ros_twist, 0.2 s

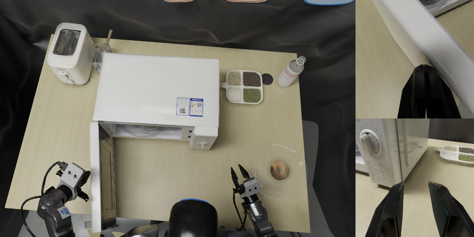R 244 -161 132, 90 42 -14, 42 -91 0, 26. L 168 344 238, 63 -29 -72, -45 -89 -2, 0. Camera 76 56 1138, 32 1 -95, 8 -100 1

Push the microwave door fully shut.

right_twist: {linear: {x: 0.000, y: 0.000, z: 0.000}, angular: {x: 0.00, y: 0.00, z: 0.00}}
right_gripper: {position: 0.026}
left_twist: {linear: {x: 0.030, y: -0.200, z: -0.001}, angular: {x: 0.07, y: -0.22, z: -0.59}}
left_gripper: {position: 0.000}
